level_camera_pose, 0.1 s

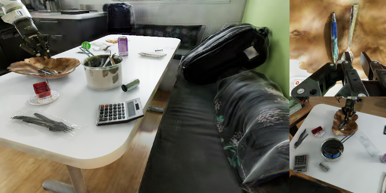R -480 239 790, 41 90 -13, 55 -13 83, 24. Camera 323, 0 50 87, 100 0 0
R380560448541590487555487583024

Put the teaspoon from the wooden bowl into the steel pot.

R384567447540591489554486583023
